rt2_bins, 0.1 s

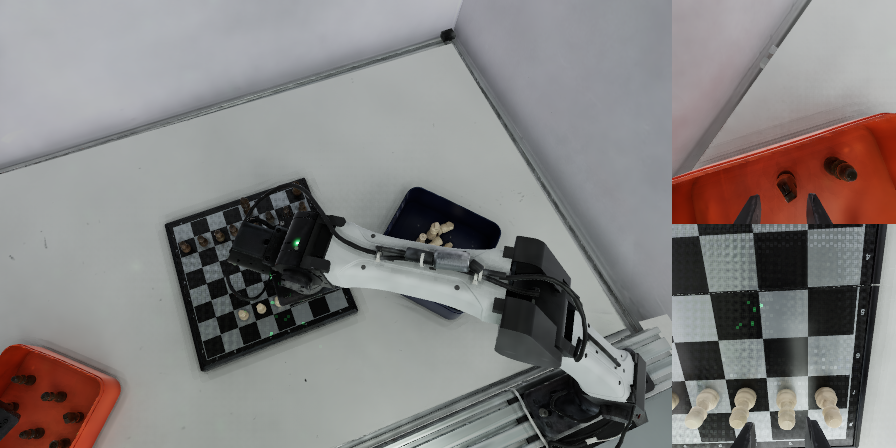R 319 -35 66, 13 0 -99, -5 -100 -1, 29. L 303 482 69, 49 29 -82, 52 -86 1, 26. Camera 127 -12 771, 36 -14 -92, -36 -93 0

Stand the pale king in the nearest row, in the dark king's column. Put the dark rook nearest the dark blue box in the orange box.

0 128 122 131 127 129 138 174 131 118 133 128 126 122 183
